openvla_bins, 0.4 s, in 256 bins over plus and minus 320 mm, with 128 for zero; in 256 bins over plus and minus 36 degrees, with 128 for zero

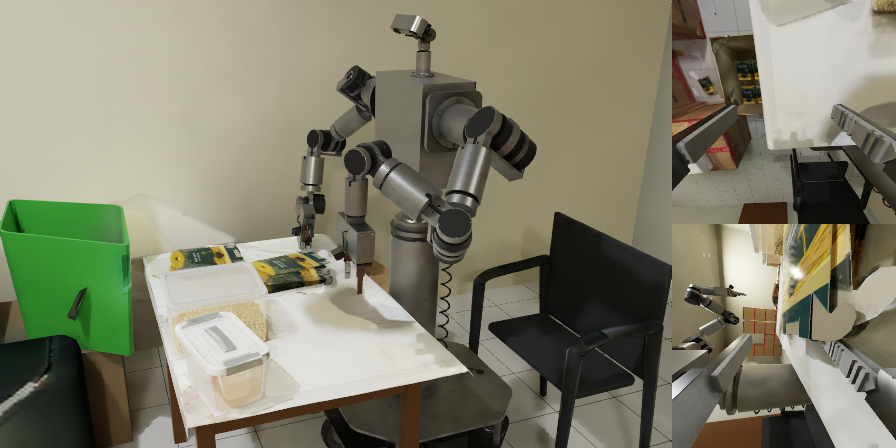R -87 65 2253, 18 48 -86, -15 87 46, 61. L 41 134 1546, -2 94 35, -31 -33 89, 78. Camera 908, 0 -94 -34

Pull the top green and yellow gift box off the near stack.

127 126 128 124 129 127 88 128 128 128 128 128 128 254
